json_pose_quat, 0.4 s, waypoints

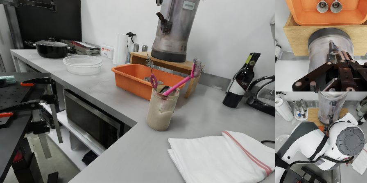R 656 41 438, 44 23 -87, -47 88 -1, 1. Camera 318 -512 299, 43 80 -42, 90 -41 14
{"arm": {"position": [0.656, 0.041, 0.438], "rotation": [0.251, -0.236, 0.937, 0.060], "gripper": 0.001}}

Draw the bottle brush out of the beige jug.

{"arm": {"position": [0.608, 0.037, 0.431], "rotation": [0.229, -0.142, 0.962, 0.047], "gripper": 0.040}}
